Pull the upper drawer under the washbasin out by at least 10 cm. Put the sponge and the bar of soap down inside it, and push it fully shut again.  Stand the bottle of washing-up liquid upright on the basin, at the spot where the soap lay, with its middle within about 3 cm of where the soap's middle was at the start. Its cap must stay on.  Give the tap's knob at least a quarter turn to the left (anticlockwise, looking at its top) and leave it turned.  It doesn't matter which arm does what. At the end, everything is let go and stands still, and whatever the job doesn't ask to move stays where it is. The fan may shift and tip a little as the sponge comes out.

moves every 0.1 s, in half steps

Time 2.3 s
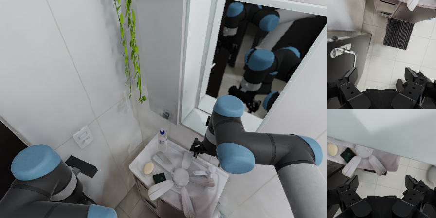C546 R543661328498600497593501463085 L435662290500600498592499460085

R503502497514494500500 L504524510501494496500
R504506493528486499500 L509548520501490493500
R505508489540480499500 L513592532504480487500
R507510487540478499500 L515616542505474483500
R507510487540478499500 L514640546505466480500
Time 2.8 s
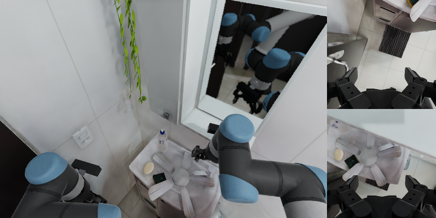C546 R545662327497598521597508475085 L438678297508600502596493472085

R507512487541478498500 L512642548504466479500
R507512487540480499500 L512640545502466480500
R507512487537482499500 L514636544504468482500
R503508491521488501500 L518630542503470483500
R500506497508496500500 L521628539504470484500
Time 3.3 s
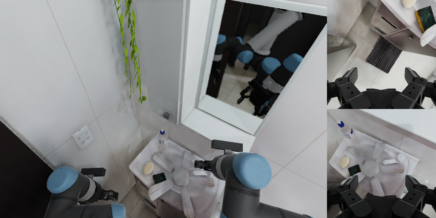C546 R546663324494589545599512491085 L442708309522597510598479496085

R499504499 L529628539504470484500
R501504499 L535634539505470483500
R500504497 L543636542505470483500
R499504499 L549636542508470483500
R499504499 L556636540510470481500
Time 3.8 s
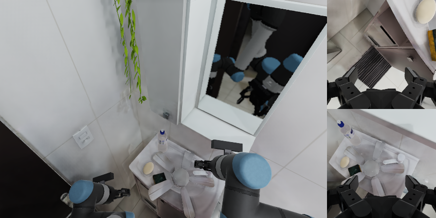C546 R546663324494589545599512491085 L450737320530593523592466517085

L557636539511470480500
L556636537512470479500
L554636536515470476500
L550634532518470473500
L546632530519470469500
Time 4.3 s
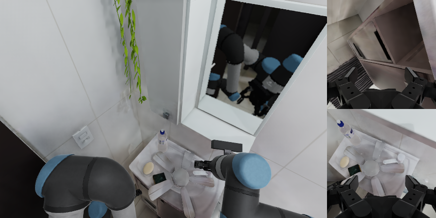C546 R546664324494589545599512491085 L463767329539581543578446532085

L540630530522470463500
L535632530525468457500
L530630535529470447500
L526628539533472440500
L521600539529482441500
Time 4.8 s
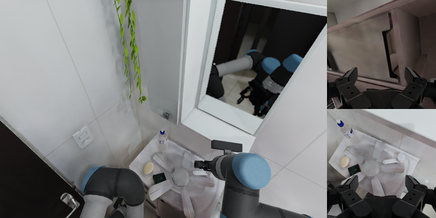C546 R546664324494589545599512491085 L470796339553550569542414529085

L516574535522488449500
L509542534515496459500
L508532530512500464500
L503516517507502479500
L501508504501500490500
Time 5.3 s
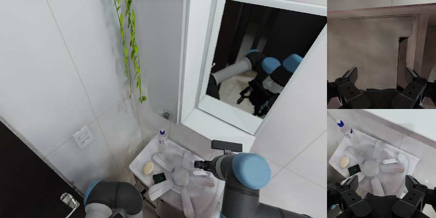C546 R546664324494589545599512491085 L472804346561525575516403520085

L499502496
L499504496
L499504496
L499502496
L499502499
hold
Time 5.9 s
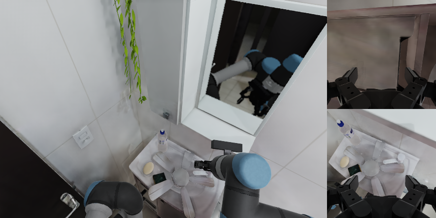C546 R546664324494589545599512491085 L472804345561526575515403521085

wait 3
R499524504499504499500 L506504506
R497550509496510496500 L512508511500502500500
R496580510496516493500 L514510517
R496590510494518492500 L515508520
R497598511496520490492 L514506517
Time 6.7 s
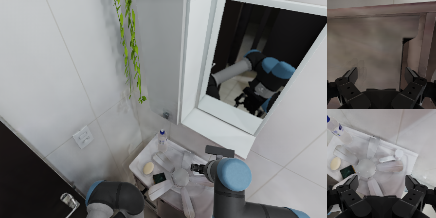C546 R545678326502590543598507481084 L474806348562525574515403520085

R499598513496520490492 L513506515
R505596515496520490484 L509506508
R507596518494520489491 L506508506
R513592527490522487483 L504508501
R518592531487524488491 L504510501
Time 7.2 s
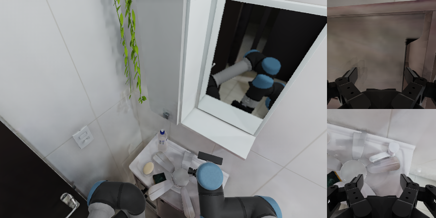C546 R547699330517592536593497465063 L475807350562525574515403520085

R526586539487524490487 L499508496
R531582543487522490495 L496506490
R538576547490520496495 L487506479
R542574546493518499500 L481506471499498501500
R549574542503514506500 L472506462494494506500
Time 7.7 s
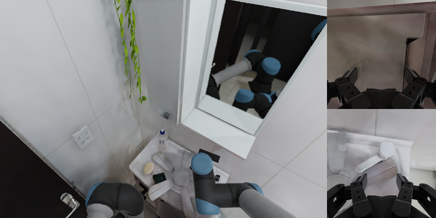C546 R554718339526593525586490451054 L473807346561525575516403520085

R553574537509512508500 L469504457489490512500
R549554536511506508500 L462504447483488517500
R542534540509504505500 L458502443479486522500
R529512536 L454502439476486524500
R522506529 L454500436475484526500
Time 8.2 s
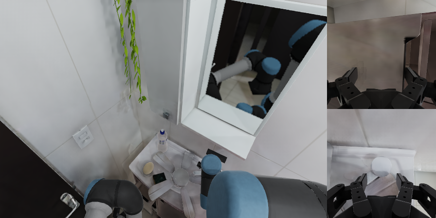C546 R563727347523593530584496447054 L464807334548543576526410534085

R516500524 L452500434476486527500
R515500525 L452500434478486526500
R512500520 L454500436482486524500
R506500511 L454500436485486522500
R503500503 L456500441488488521500
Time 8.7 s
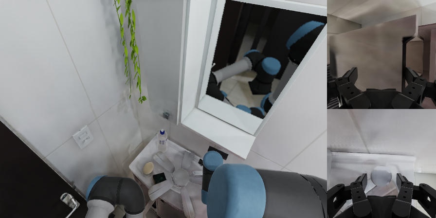C546 R566727350523593530584496447054 L453805320530561573537422550085

R501500504 L459500444488490519500
R501500504 L467500454489492517500
L471502458490494513500
L478502471493496510500
L484502476495498509500
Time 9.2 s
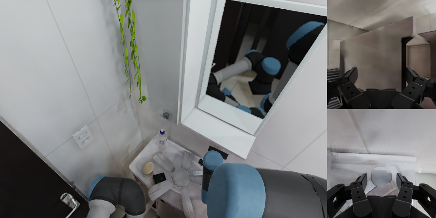C546 R566727350523593530584496447054 L446804312519568571542429556085

L491504486496500504500
L497504492
L499504496
L500504497
L500504497
L500504497
L500504497
L500504497
R496500501 L503480500496502501500
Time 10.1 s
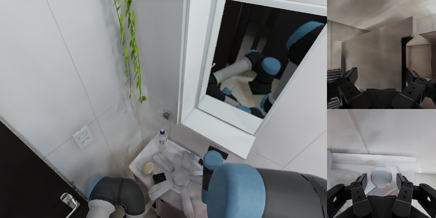C546 R566727351523593530584497447054 L446804311519569570543430557085

R492502506 L506456503492504503500
R492502506 L514426514485512505500
R493502504 L523414522477520506500
R496500501 L529404528476526505500
R494500500 L529402528476526505500
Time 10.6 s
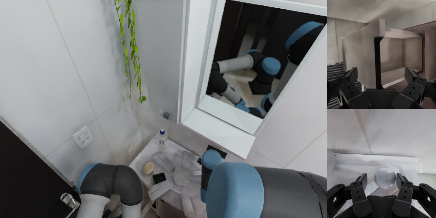C546 R564727352523593530584497447054 L450788314524579556553441561085

R496500499 L529402528479524502500
R494502500 L529400528480524503500
R497502500497492497500 L530402529482526502500
R497502500496484496500 L530400529482526502500
R497504500493472490500 L535402530482526502500
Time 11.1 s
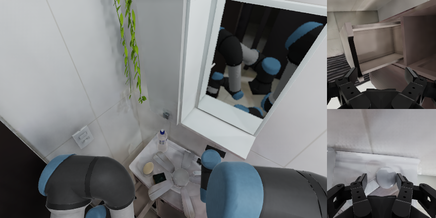C546 R564727352523593530588494452054 L456766320532587537565452559085

R496506499491464489500 L536402529483524503500
R496508499488450483500 L543406533482526505500
R496508499487438482500 L546408536482526505500
R496510499484432479500 L555416541479526505500
R496510496483430481500 L559422546477526506500
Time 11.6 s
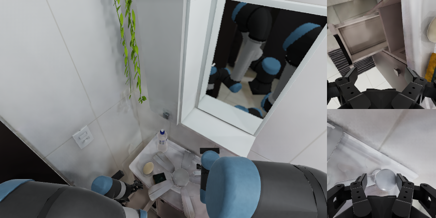C546 R565729352523592530597477493054 L466747327534593515577464552085

R494512494481432479500 L567432551475526509500
R494512494483432481500 L570438554475526509500
R496512493483432481500 L577448555473526510500
R496512493483432481500 L579454557472526509500
R497512492481432479500 L580458555472526512500
